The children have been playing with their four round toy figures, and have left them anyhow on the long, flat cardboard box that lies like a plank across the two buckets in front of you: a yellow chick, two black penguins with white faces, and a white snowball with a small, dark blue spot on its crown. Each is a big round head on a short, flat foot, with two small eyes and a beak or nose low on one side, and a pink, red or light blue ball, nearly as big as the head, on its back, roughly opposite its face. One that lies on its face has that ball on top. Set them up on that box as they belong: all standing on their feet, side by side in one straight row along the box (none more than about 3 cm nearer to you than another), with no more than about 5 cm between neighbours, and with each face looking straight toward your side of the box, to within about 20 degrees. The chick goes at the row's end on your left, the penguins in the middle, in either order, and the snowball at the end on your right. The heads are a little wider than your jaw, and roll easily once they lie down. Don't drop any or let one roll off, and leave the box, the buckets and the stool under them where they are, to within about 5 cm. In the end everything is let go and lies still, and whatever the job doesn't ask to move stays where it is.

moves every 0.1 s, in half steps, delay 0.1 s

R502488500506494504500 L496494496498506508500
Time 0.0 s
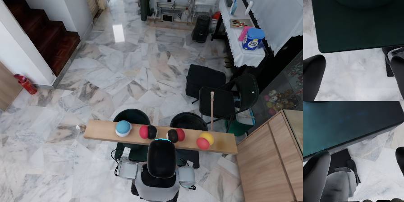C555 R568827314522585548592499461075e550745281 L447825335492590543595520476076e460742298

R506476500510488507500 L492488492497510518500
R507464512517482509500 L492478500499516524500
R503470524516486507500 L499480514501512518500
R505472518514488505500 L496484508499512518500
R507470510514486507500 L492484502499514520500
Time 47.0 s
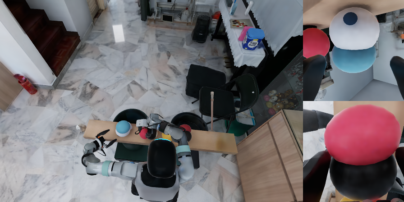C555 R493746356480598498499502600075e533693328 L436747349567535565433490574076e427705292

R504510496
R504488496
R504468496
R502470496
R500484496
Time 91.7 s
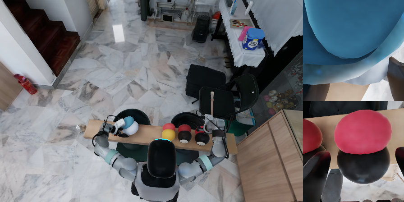C555 R585737352503598521599500486075e580688305 L457758358565575511546473415058e435699313

L518496491477490481490
L515498489477490481490
L516498491475490483490
L510498493483494489490
L510498493483494487490
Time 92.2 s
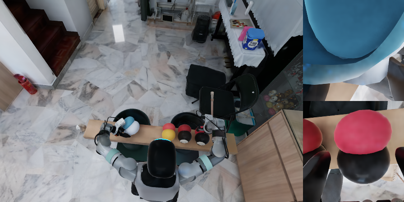C555 R585737352503598521599500486075e580688305 L460757356573568505547455424058e437701315

L510498493481492485490
L514500491477492483490
L508498494483492487490
L510500493479492485490
L510500493475492481490
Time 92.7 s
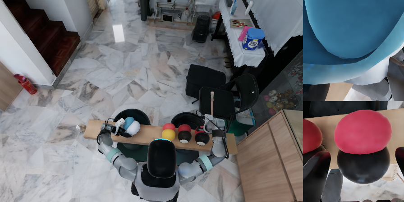C555 R585737352503598521599500486075e580688305 L462757355579562501546442433058e439704318

L510502493475492483490
L498502498485492489490
L498504498490494493490
L500508498492496494490
L498508498492496494490
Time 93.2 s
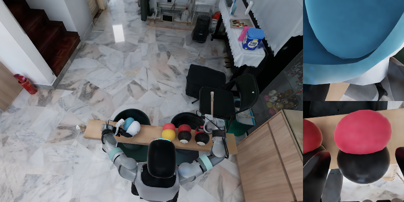C555 R585737352503598521599500486075e580688305 L463758355584554497543430443058e443708320

L500506496494498496490
L496502498
L498498494498500500514
L502498494498500500507
L504498492
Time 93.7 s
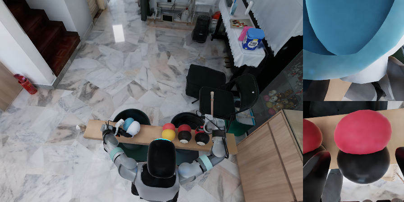C555 R585737352503598521599500486075e580688305 L463759355585553497543429445060e444711321

L506500494
L504500496
hold
hold
hold
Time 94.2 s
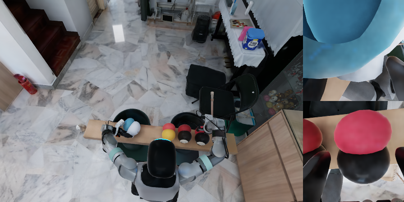C555 R585737352503598521599500486075e580688305 L463758354585553497543429445066e443709320

hold
hold
hold
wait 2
L502506500505498510500
L504510500511494519500
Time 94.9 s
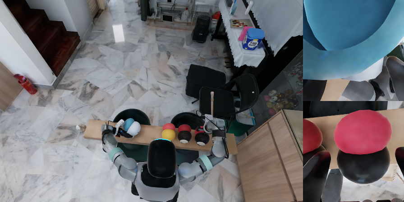C555 R585737352503598521599500486075e580688305 L463759354584554497544429445066e442708319

L506510498515492525505
L508508496520494527505
L500502498520492531500
L496498496518494533500
L494488492516496535500
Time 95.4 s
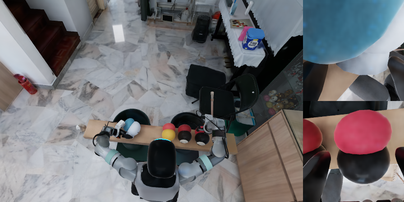C555 R585737352503598521599500486075e580688305 L461759354571570512562447442070e435699313

L487480487514498535500
L487472483508500538500
L489470483504500540500
L491470484500500540500
L495470484496500540500
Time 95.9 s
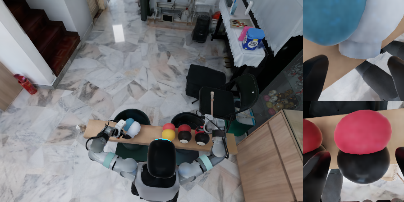C555 R585737352503598521599500486075e580688305 L457753352548585520576471441070e432690305

L497482490497502526500
L498494492497502512500
hold
hold
L502498504
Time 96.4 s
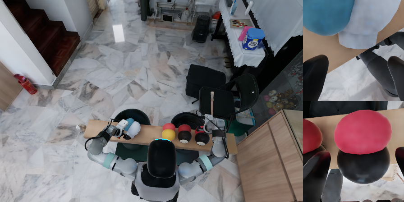C555 R585737352503598521599500486075e580688305 L456750350536591518579480442070e432688304

L502498504
hold
hold
hold
hold
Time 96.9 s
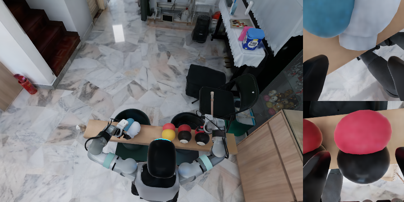C555 R585737352503598521599500486075e580688305 L457750351536591519579481441070e432688304

hold
L506504500507496514500
L510506501513490525500
L522508497516488531500
L520506499518488533500
L518510501514490527500
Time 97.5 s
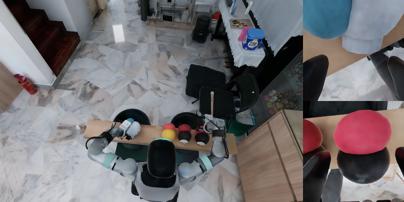C555 R585737352503598521599500486075e580688305 L458752351520594528583499444070e432688305

L516514503511492521500
L513520509507494510500
L508524508
L504524508
L501522512
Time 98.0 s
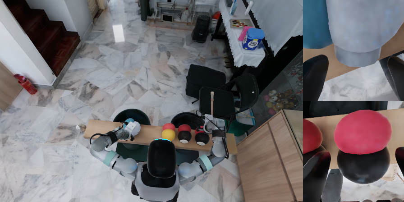C555 R585737352503598521599500486075e580688305 L461755352508594534584512447070e434689309

L501518512
L497516512
L497514510
L498514508
L498512508e500518504
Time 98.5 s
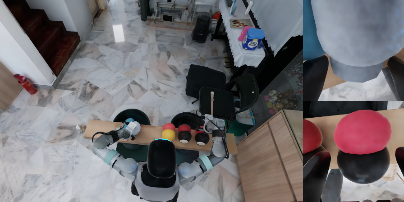C555 R585737352503598521599500486075e580688305 L462759354508594534584512448070e435691311

L494508506500508504500e498516502
L491498511500518506500
L495490514502516504500
L491496511502514506500
L493496510502516508500
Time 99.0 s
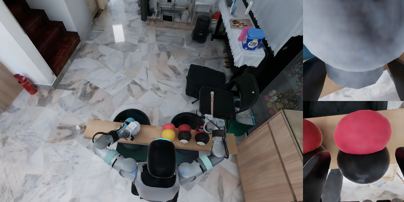C555 R585737352503598521599500486075e580688305 L461761355508594532580513441070e435693312

L491496511503518510500
L489498511503520512500
L488498509505520512500
L489498511505518512500
L490498509505516514500
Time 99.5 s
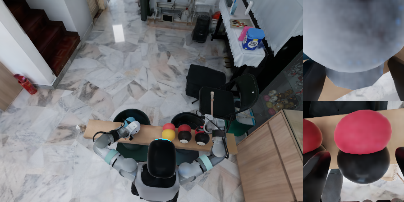C555 R585737352503598521599500486075e580688305 L459761357506594532570519431070e435693313

L491498511505518516500
L492498506505514512500
L492498506505512514500
L494498508507512516500
L492498506505508512500
